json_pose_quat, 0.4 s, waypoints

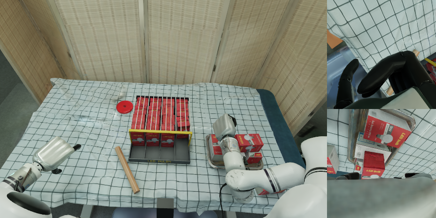R 409 -271 171, 22 -49 -85, 94 34 4, 83, tips -15 77 134, -25 150 140, -30 84 91, -39 83 66, -55 82 58. L 281 357 168, 21 -7 -98, 84 -49 22, 86, tips 2 73 138, 14 149 148, 20 81 84, 34 84 73, 49 86 63. Camera -44 12 827, 66 -1 -75, 1 -100 2
{"right": {"position": [0.409, -0.271, 0.171], "rotation": [0.239, 0.556, 0.784, -0.142], "gripper": 0.083, "thumb": [-0.015, 0.077, 0.134], "index": [-0.025, 0.150, 0.140], "middle": [-0.030, 0.084, 0.091], "ring": [-0.039, 0.083, 0.066], "little": [-0.055, 0.082, 0.058]}, "left": {"position": [0.281, 0.357, 0.168], "rotation": [0.084, 0.861, 0.496, 0.073], "gripper": 0.086, "thumb": [0.002, 0.073, 0.138], "index": [0.014, 0.149, 0.148], "middle": [0.020, 0.081, 0.084], "ring": [0.034, 0.084, 0.073], "little": [0.049, 0.086, 0.063]}}

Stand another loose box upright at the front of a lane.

{"right": {"position": [0.414, -0.320, 0.152], "rotation": [0.189, 0.662, 0.704, -0.175], "gripper": 0.090}, "left": {"gripper": 0.089, "index": [0.015, 0.149, 0.148]}}
